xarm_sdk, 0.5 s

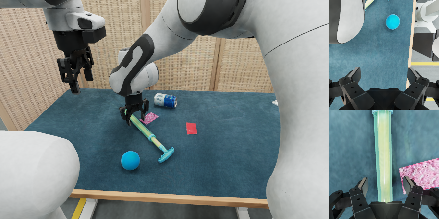R 537 152 24, -1 0 -100, 62 -79 0, 62. L 334 252 302, -1 0 -100, -100 2 1, 85. Camera -156 -5 542, 84 3 -55, 3 -100 0
right.set_servo_cartesian([536.7, 151.9, 23.9, -180.0, 0.4, 38.0])
right.set_gripper_position(621)
left.set_servo_cartesian([333.6, 252.2, 302.4, 179.2, 0.2, -91.3])
left.set_gripper_position(849)

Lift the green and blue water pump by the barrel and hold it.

right.set_servo_cartesian([540.6, 156.1, 19.4, -180.3, 0.1, 37.7])
right.set_gripper_position(620)
